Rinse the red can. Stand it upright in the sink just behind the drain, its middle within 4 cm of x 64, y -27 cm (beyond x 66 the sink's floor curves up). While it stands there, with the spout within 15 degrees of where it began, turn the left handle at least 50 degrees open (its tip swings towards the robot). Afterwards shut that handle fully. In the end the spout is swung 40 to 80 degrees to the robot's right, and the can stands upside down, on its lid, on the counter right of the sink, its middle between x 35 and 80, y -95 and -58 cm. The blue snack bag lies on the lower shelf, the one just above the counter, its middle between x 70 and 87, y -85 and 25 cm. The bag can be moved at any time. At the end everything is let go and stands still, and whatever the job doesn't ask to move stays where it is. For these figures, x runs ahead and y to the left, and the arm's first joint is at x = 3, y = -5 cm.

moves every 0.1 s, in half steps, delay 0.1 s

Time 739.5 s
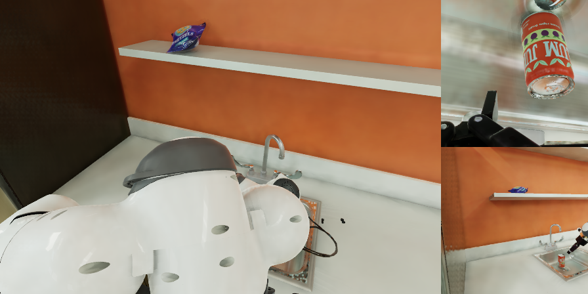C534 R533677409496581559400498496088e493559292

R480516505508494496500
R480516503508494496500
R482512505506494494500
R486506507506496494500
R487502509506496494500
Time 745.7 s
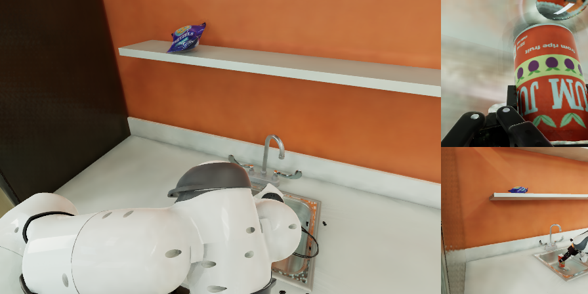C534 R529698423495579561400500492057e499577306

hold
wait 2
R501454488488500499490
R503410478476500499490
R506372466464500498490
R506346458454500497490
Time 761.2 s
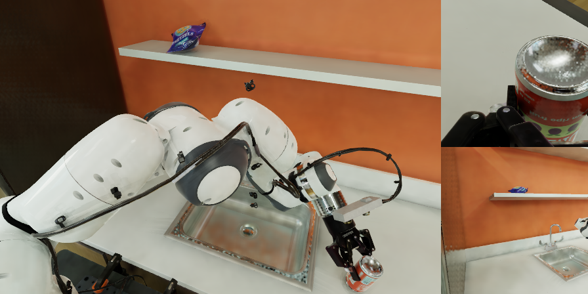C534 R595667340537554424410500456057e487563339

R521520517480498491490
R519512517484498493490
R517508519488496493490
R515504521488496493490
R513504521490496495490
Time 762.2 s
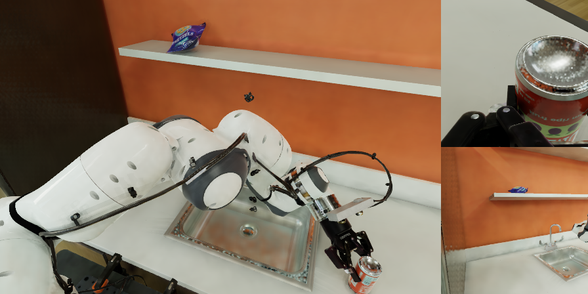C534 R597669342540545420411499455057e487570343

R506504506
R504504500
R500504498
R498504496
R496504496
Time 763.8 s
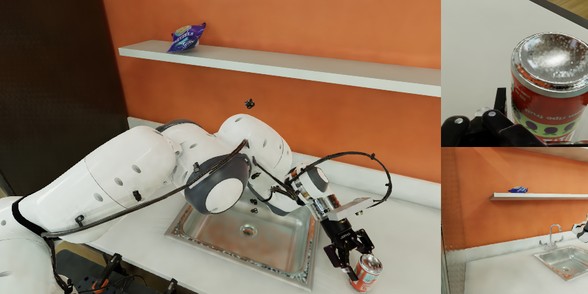C534 R598670342539545420410499456078e488572343

R502494506502498498505
R502494504
R502494502
hold
hold
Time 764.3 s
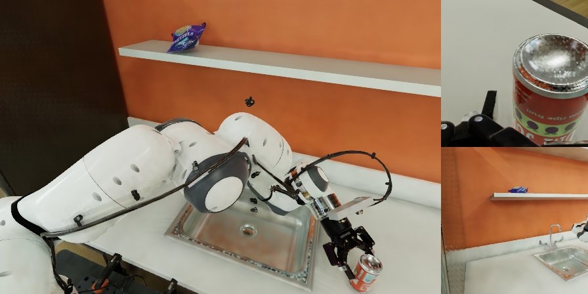C534 R598669342540546420411499455088e488572343

hold
hold
hold
R489468525
R473434551
R459400560
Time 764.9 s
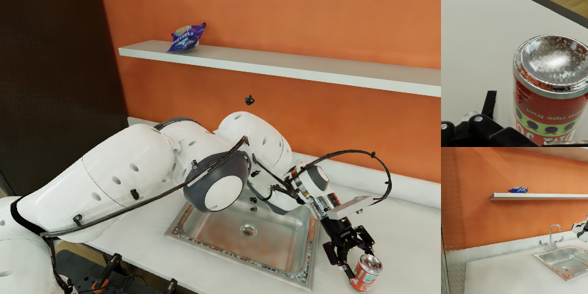C534 R598668344540546421411500454088e487570343

R441376555
R430362536498506502500
R423360520498508506500
R436404502500508508500
R450446493500506508500
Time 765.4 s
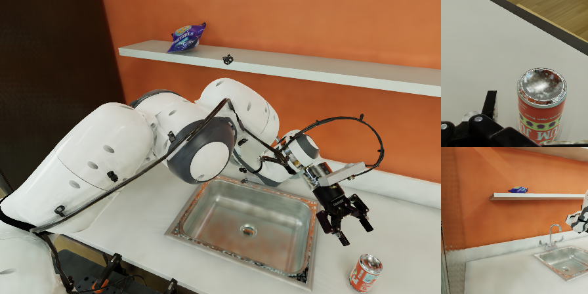C534 R591644354543544422412504453088e480556345

R465484488497506510500
R473504488497506510500
R480508493498506508500
R484504495498506508500
R488500497498504506500
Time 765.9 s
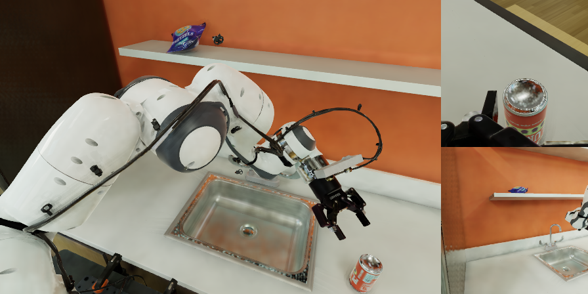C534 R588642353542545421411501454088e477551344

R494498500
R498496504
R502496504
R504496504
R504496504
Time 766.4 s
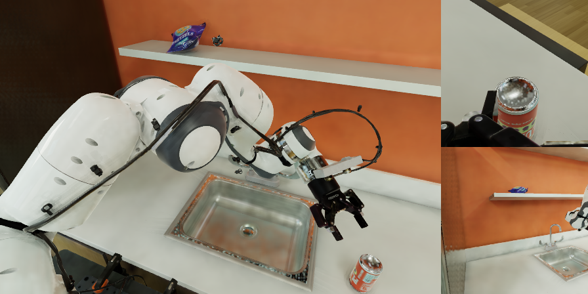C534 R586642353540545420411499455088e477551344

R504498502
hold
hold
hold
hold
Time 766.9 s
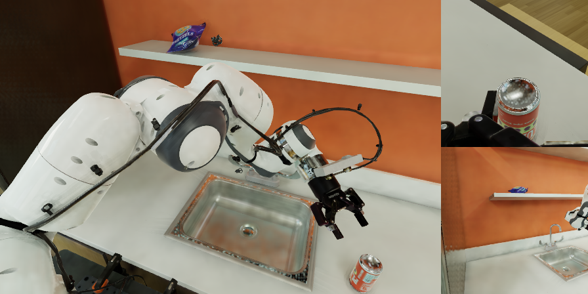C534 R587641353540545420411499455088e477551344

hold
hold
hold
hold
hold
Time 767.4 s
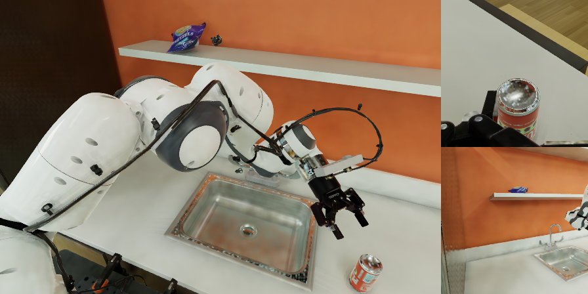C534 R587641353540545420411499455088e477551344

hold
hold
hold
hold
hold
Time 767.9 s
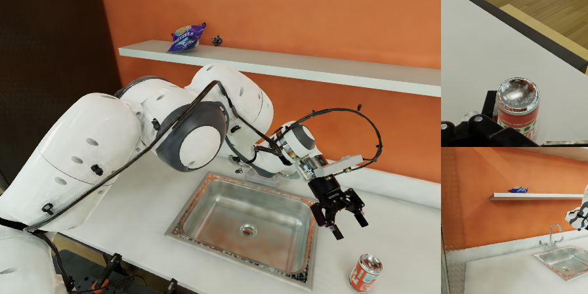C534 R587641353540545420411499455088e477551344

done
